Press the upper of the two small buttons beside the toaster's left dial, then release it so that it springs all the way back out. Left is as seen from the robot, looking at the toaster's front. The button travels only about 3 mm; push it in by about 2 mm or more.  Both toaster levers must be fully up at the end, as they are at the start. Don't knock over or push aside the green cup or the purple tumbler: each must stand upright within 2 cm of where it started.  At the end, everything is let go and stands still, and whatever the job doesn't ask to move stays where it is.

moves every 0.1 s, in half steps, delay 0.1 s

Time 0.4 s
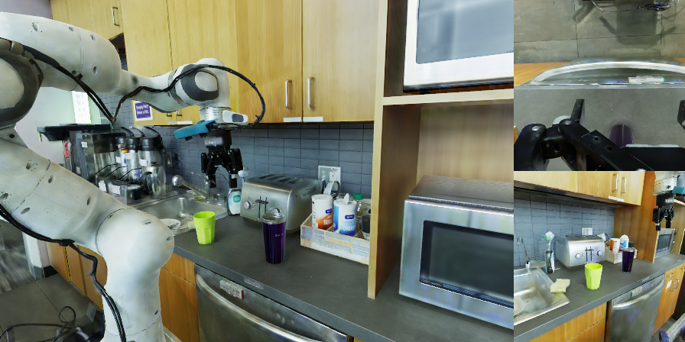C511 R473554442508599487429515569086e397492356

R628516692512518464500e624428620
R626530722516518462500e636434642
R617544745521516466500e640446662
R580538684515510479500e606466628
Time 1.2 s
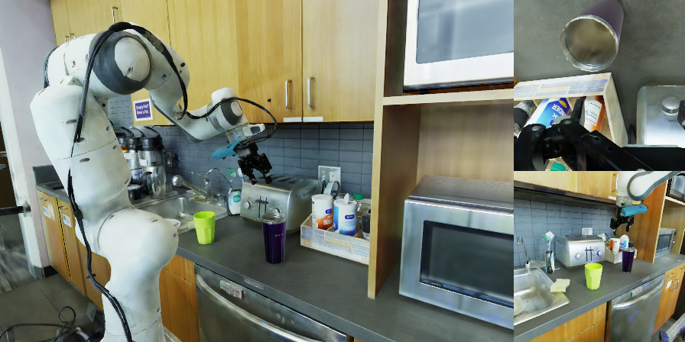C511 R501564496539592505444519580086e425480388

R498606737534498493500e586534665
R484606713531496496500e572544654
R477596681529496500500e558546633
R475576642522496501500e542542605
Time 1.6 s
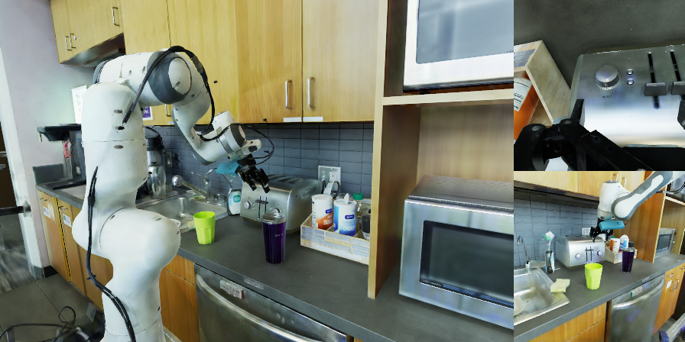C511 R499580528542588522442507581086e436483408

R484548599516498501500e526532573
R496520560510500500500e514520542
R505500536507502497500
R508490520
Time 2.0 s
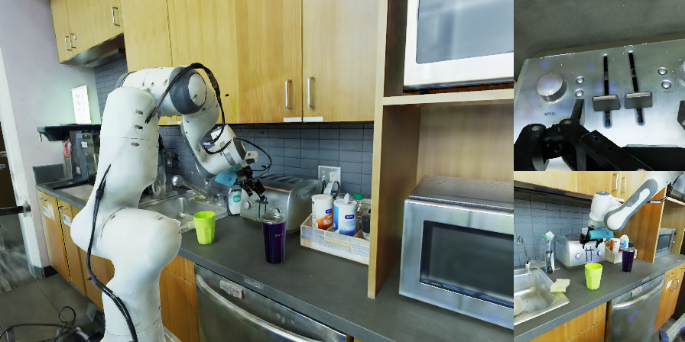C511 R495589542540587529441500581086e441487419

R507490516
R503492513
R504494511
R502496511
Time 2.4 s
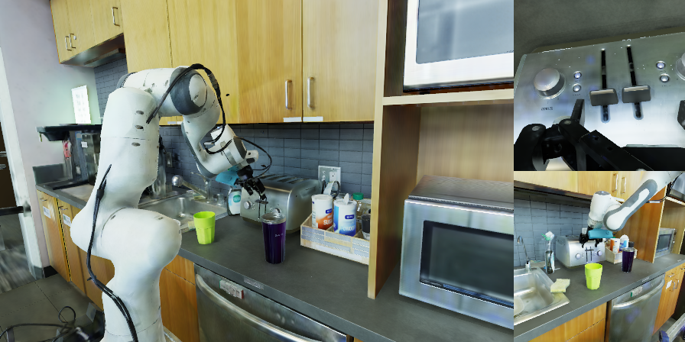C511 R496588543541586530441500581086e441488420

R503500507
R501502504
hold
hold
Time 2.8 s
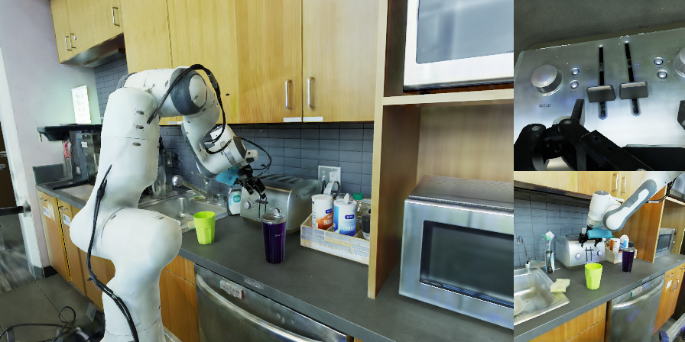C511 R496588544542586530442500581086e441488420

hold
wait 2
R484496490500492500500
R467492481500486500500
R450496475498480500500
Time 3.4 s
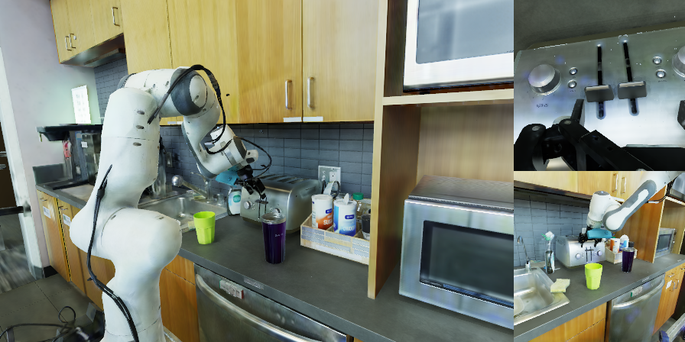C511 R495588544541585531441499581086e441488420

R441496467498476500500
R442496465496476499500
R452494464496480499500
R459496469496482499500
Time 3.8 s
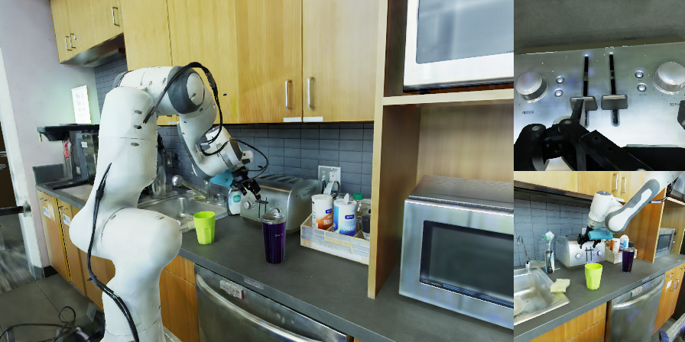C511 R489589544539585535434499575086e439487418

R464496474498484500500
R468498477498486502500
R470500479498486502500
R471500480496486501500
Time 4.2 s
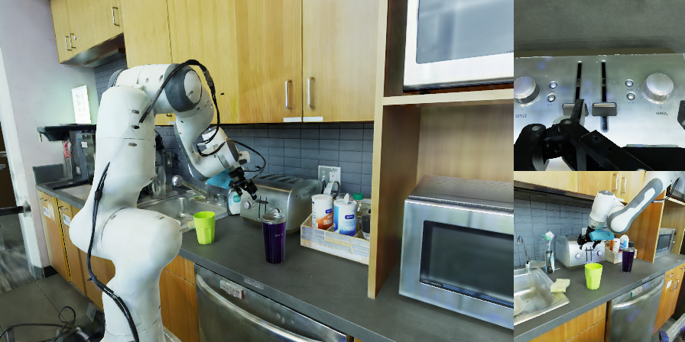C511 R485589543537585537430499571086e438486417

R471500482496486501500
R473500480498488502500
R480498479498492502500
R484496478498494502500
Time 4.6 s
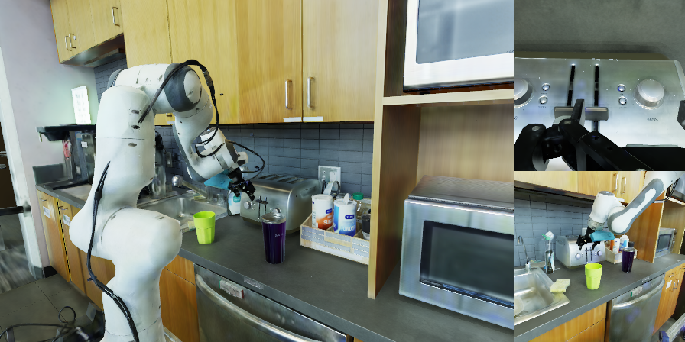C511 R482590544535585539427500568086e438486417

R488494479498494502500
R488494479
R488494479
R490494481
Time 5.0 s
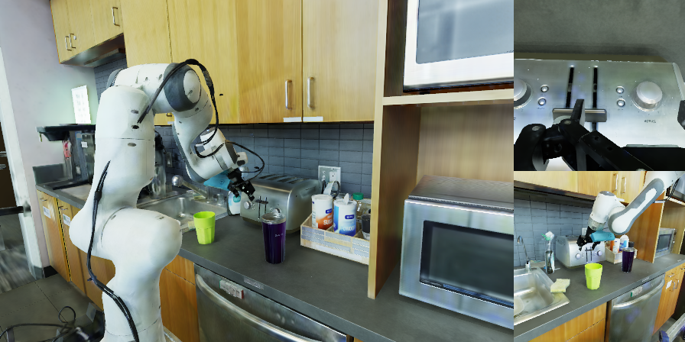C511 R482590543535585539426500567086e438486416

R493496486
R498498491
R503500496
R504502501
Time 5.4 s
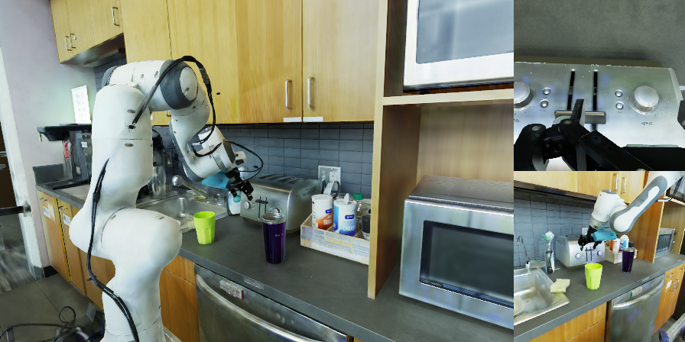C511 R480589541534586539425500566086e437485414

R504502503
R503502505
R501502504
R501502504
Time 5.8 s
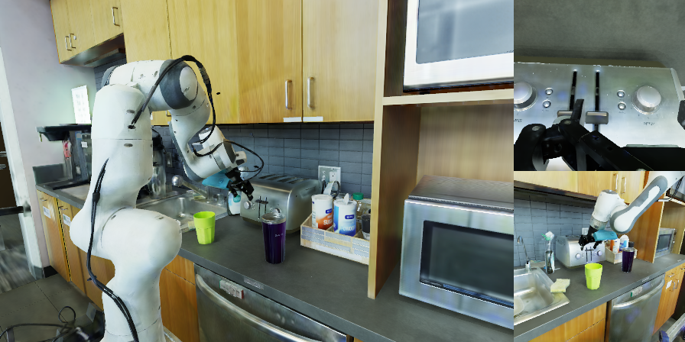C511 R480589540534586539425500566086e437485414

R501502504
R501502504
R501502504
R501502504
R501502504
R501502504
R501502504
R501502504
R501500504
R501498504
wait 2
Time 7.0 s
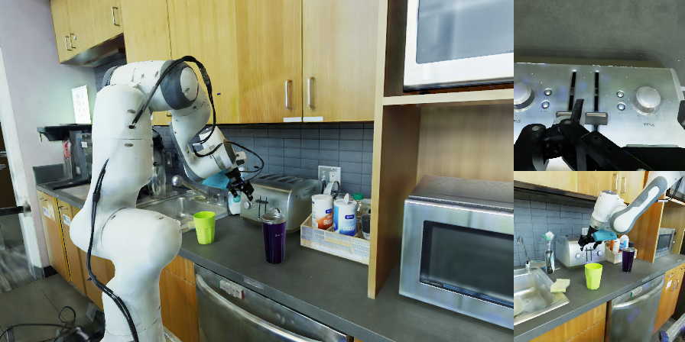C511 R481589541534586539425500566086e437485414

hold
hold
hold
R501508504500500500460
R504514509500500500460
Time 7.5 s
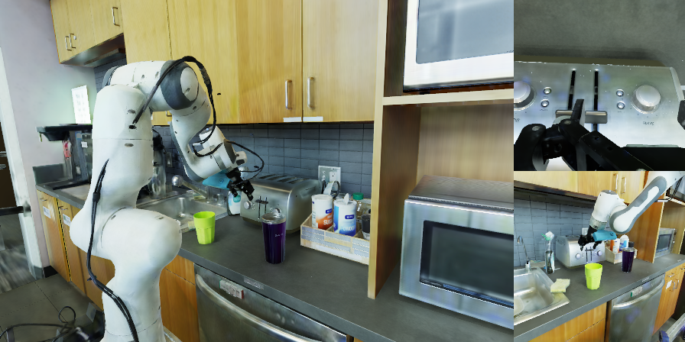C511 R481589541534586539425500566084e437485414

R507520516500500500460
R510522519500502500460
R512522521500502498460
R514522521500502498460
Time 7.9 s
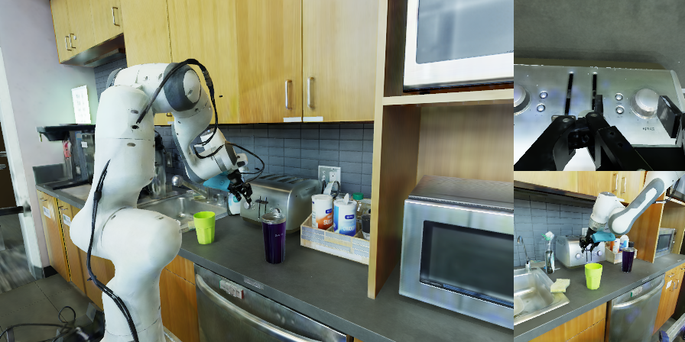C511 R481592543533586538425500566044e438486417

R516520522502502498460
R518518520502502498465
R520518521503502496475
R521516519503502496484
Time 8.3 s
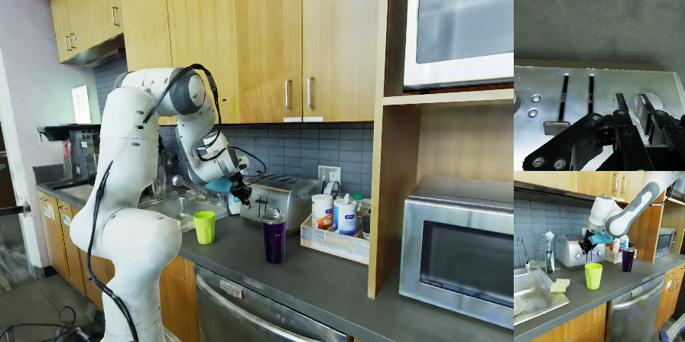C511 R482595545532587538425499566011e440488420

R521514519503502496493
R519512518
R517510516
R517508516
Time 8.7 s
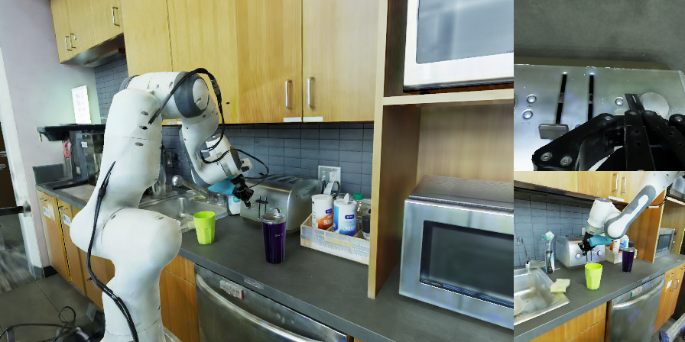C511 R484597547532587538424500566000e441489423

R516506513
R516504513
R514502511
R514500511
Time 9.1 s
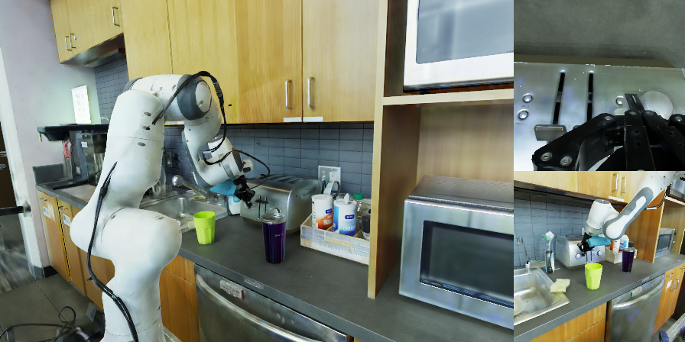C511 R486598549532587538425499566000e442490425

R514500509
R514500509
R514500509
R514500509
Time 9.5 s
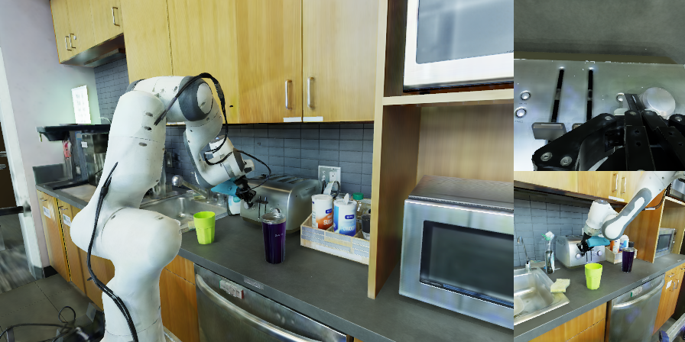C511 R487599550533586538425499566000e443491426

R511500506
R509500504
R509500504
R509498504
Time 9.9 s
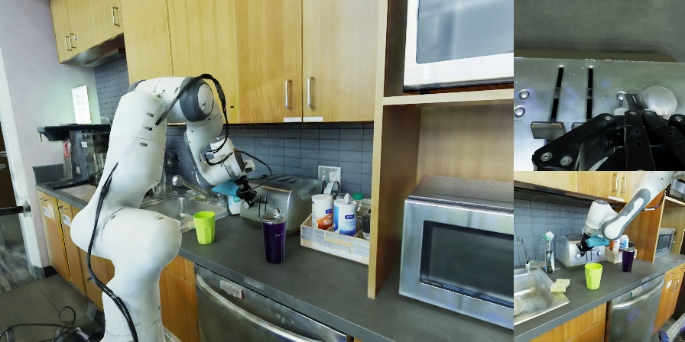C511 R487599551533586538425499566000e443492426

R509498504
R507498504
R507498504
R507498504
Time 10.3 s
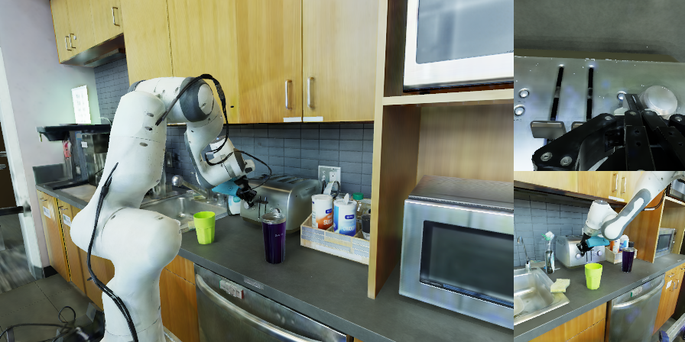C511 R487599551533586538425500566000e443492426

R492492488
R477486473
R450460445
R425432417
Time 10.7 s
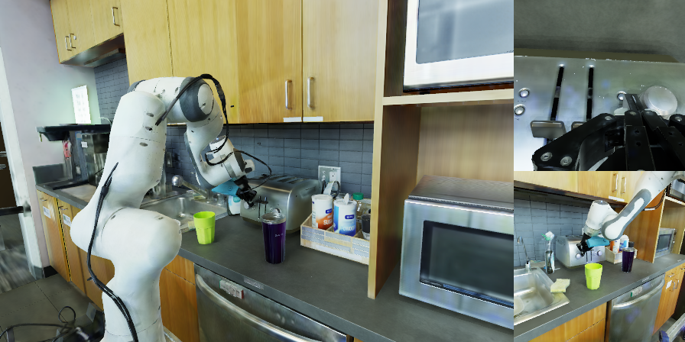C511 R487599551533586539424500566000e443491425

R430436422
R449450432
R471474443
R483492456496506501500
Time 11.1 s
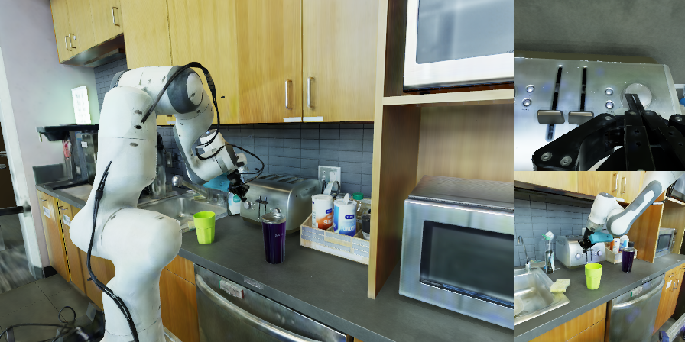C511 R480591546534585541423499564000e439487418

R487502465496506501500
R488502469496506501500
R489498475
R491494484
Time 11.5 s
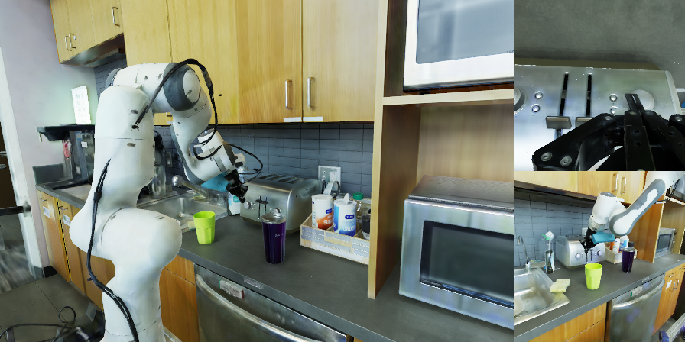C511 R479591542534585539424500566000e437485416

R494492491
R497496495
hold
R502502502
